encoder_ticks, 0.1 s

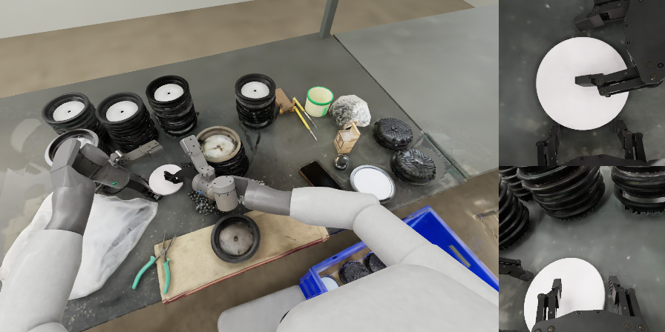R joints 61 0 -82 -59 88 7 -29, 614 188 29, 75 51 -42, 43 -86 -27, 60. L joints -76 42 75 -57 -15 41 -72, 570 274 17, 16 -28 -95, -87 -50 0, 72. Camera 129 86 714, 52 -17 -84, -31 -95 0
2738,2048,1115,1379,3046,2124,1722,60,1180,2522,2903,1398,1878,2517,1232,72

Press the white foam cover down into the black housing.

2733,2041,1111,1392,3043,2120,1729,60,1183,2519,2910,1406,1873,2513,1238,72
